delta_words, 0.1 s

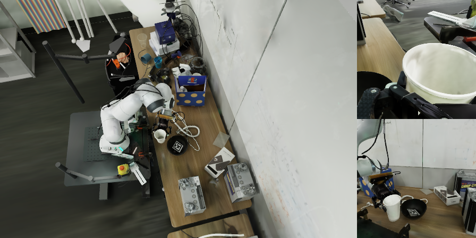R -144 1833 778, -22 35 -91, -97 -3 22, 84. Camera 1980, 0 89 46, 100 0 0

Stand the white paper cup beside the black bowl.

R left 6 down 42 near 2 tipaway 2 ccw 2 tipright 1 open 1
